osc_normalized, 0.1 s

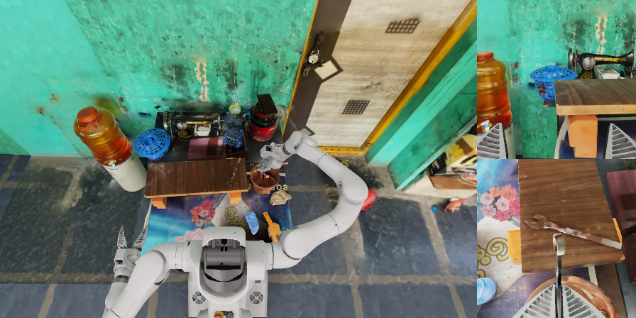R 510 -171 267, 5 46 -89, 100 -6 2, 4. L 203 467 197, 98 3 -21, 3 -100 0, 108. Camera -163 -19 1507, 51 -3 -86, -1 -100 3

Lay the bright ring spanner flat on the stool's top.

[0.000, 0.068, 0.005, -0.024, -0.086, 0.058, 1.00, 0.000, 0.000, 0.000, 0.000, 0.000, 0.000, -0.83]
